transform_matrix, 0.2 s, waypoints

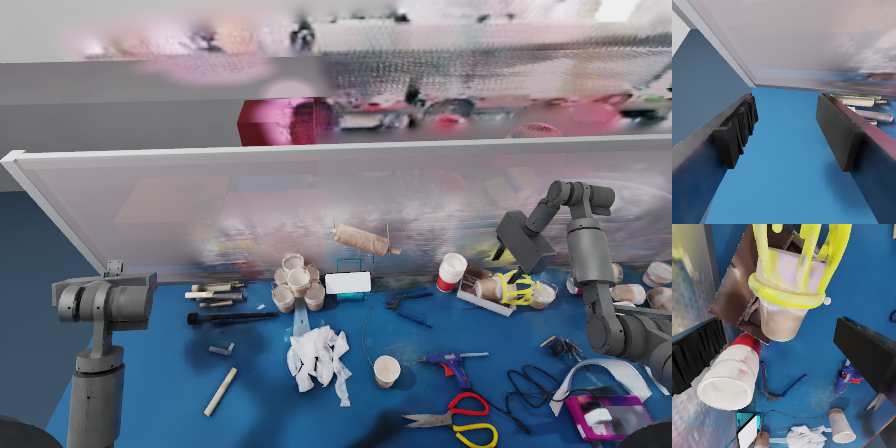R 647 -502 175, 0 7 -100, -98 -17 -1, 81. L 521 527 301, 64 34 -69, 27 -94 -21, 44. Base. Camera 59 0 960, 71 1 -71, 0 -100 -1
right matrix: 0.173 -0.985 -0.004 0.647 -0.983 -0.173 0.068 -0.502 -0.068 -0.008 -0.998 0.175; gripper: 0.081
left matrix: 0.719 0.265 0.643 0.521 0.047 -0.941 0.336 0.527 0.694 -0.211 -0.689 0.301; gripper: 0.044
base: 0.000 0.000 0.000

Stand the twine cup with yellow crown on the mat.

right matrix: 0.040 -0.999 0.001 0.644 -0.996 -0.040 0.075 -0.502 -0.075 -0.004 -0.997 0.143
left matrix: 0.719 0.264 0.643 0.521 0.046 -0.941 0.335 0.527 0.693 -0.212 -0.689 0.300; gripper: 0.042
